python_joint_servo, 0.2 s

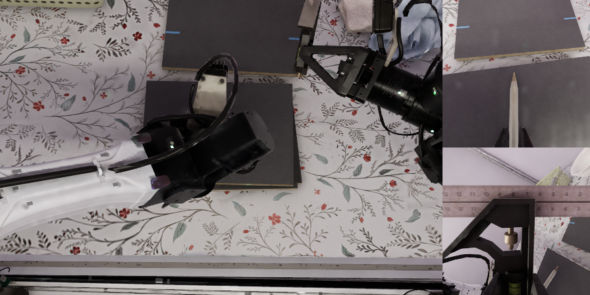R joints 28 98 35 63 -36 62, 339 -112 199, 45 89 1, 41 -20 -89, 27. L joints -65 115 81 -30 -34 -48, 282 24 87, 66 -9 -75, -15 -99 -1, 7. Camera -7 -1 875, 30 1 -95, 1 -100 -1
right.servo_j([0.488, 1.711, 0.606, 1.104, -0.628, 1.090])
right.gripper.move(0.027)
left.servo_j([-1.135, 2.006, 1.416, -0.530, -0.592, -0.830])
left.gripper.move(0.007)

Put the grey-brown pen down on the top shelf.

right.servo_j([0.484, 1.684, 0.608, 1.235, -0.638, 1.110])
right.gripper.move(0.000)
left.servo_j([-1.173, 2.108, 1.467, -0.515, -0.747, -0.987])
left.gripper.move(0.000)
